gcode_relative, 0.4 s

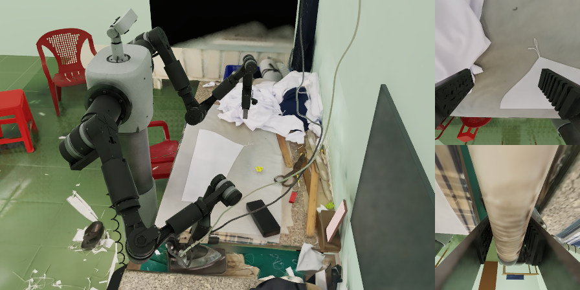R 326 -405 82, -34 -4 -94, 13 -99 -1, 33. L 478 429 140, -2 0 -100, 1 -100 0, 80. Camera 541 -1560 1297, -9 82 -56, 99 10 0

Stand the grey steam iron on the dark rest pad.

T1 G91 G1 X1.1 Y-2.0 Z-1.9 A-0.5 B-0.1 C-0.2 S61.2
